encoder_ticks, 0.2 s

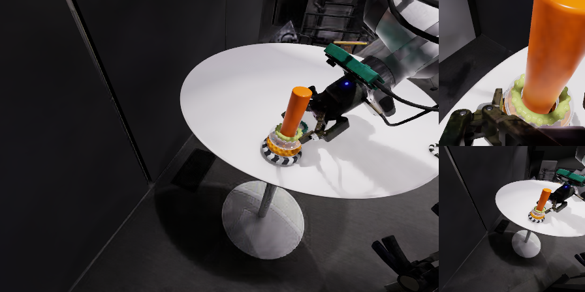R joints -5 31 10 -120 79 132 37, 574 197 81, 15 80 -58, 98 -18 0, 88. Camera 294 519 431, 62 -29 -73, -42 -91 0
1986,2404,2164,680,2952,3551,2471,88

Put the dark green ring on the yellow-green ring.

1959,2386,2134,677,2906,3505,2482,87
